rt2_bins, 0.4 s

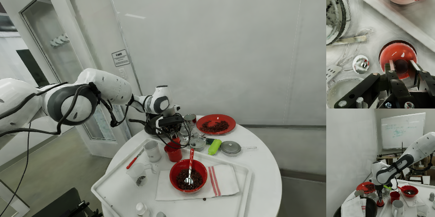R 753 88 54, 0 0 -100, -68 74 0, 23. Camera 290 -461 566, 57 72 -39, 70 -68 -24

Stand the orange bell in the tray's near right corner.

0 128 128 172 128 128 128 255
